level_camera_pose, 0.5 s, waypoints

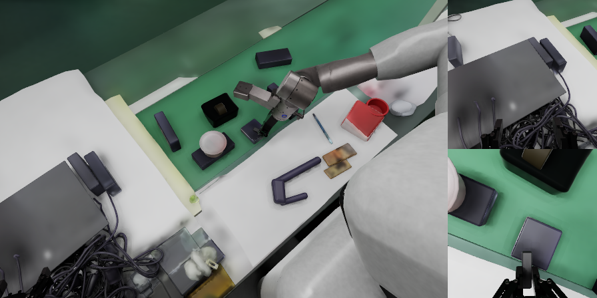R 125 783 477, -21 97 12, 48 -1 88, 12. L -377 579 22, -25 60 76, 96 3 28, 70. Camera 841, 0 89 46, 100 0 0
R531696369479597512548499588012 L406645256475560576596503528070

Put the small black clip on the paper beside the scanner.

R539701354479597512548499588000
